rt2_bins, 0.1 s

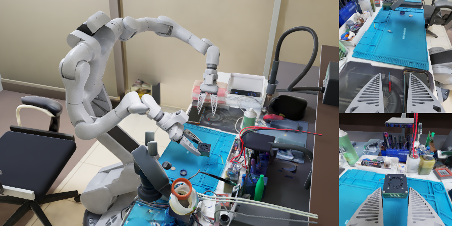R 548 -120 96, 75 12 -65, 15 -99 0, 69. L 491 232 63, 8 -59 -80, -99 -14 0, 71. Camera 887 -1467 1244, -28 78 -56, 94 34 0

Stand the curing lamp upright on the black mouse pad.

0 124 135 130 129 129 139 142 126 119 135 125 128 123 58
